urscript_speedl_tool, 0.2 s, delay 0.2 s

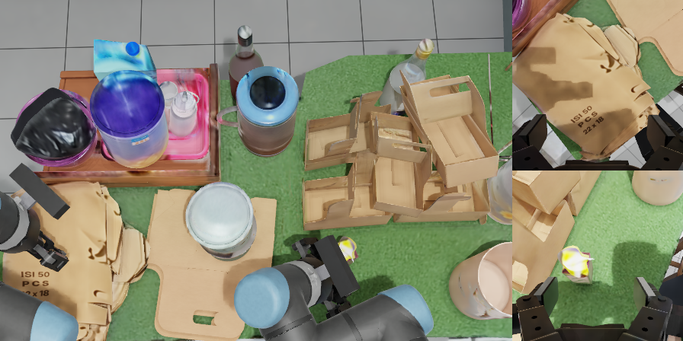R 139 1124 127, 47 86 22, 43 0 -90, 65. L -353 1035 172, 1 100 3, 74 2 -67, 85. Camera 1351, 0 96 27, 100 0 0

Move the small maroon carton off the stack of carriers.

speedl(in_tool([-0.030, -0.062, 0.144, 0.00, 0.00, 0.00]), a=5) # right
rq_move(60) # right
speedl(in_tool([0.000, 0.000, 0.000, 0.00, 0.00, 0.00]), a=5) # left
rq_move(0) # left
